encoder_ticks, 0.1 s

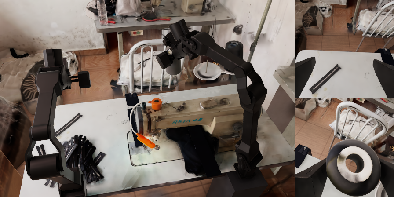R joints 30 105 109 -48 17 -3, 453 -127 290, 75 9 -66, 33 -91 25, 59. L joints -1 71 73 -44 1 0, 354 323 280, 75 -3 -66, -2 -100 2, 86. Camera -409 143 895, 70 -13 -70, -18 -98 0
2392,3239,3283,1506,2246,2008,59,2040,2851,2881,1551,2058,2043,86

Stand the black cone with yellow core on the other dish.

2356,3229,3404,1379,2225,1989,18,2040,2851,2881,1551,2058,2043,86
